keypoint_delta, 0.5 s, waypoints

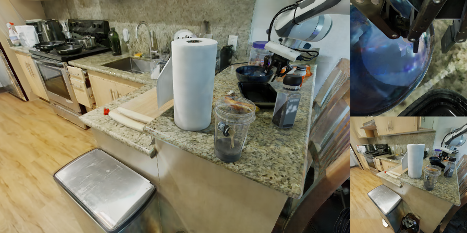R 466 329 889, -17 97 20, 64 26 -72, 36. Camera 378, -1 52 85, 100 2 0

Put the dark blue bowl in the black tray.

R499499500524510474479492525
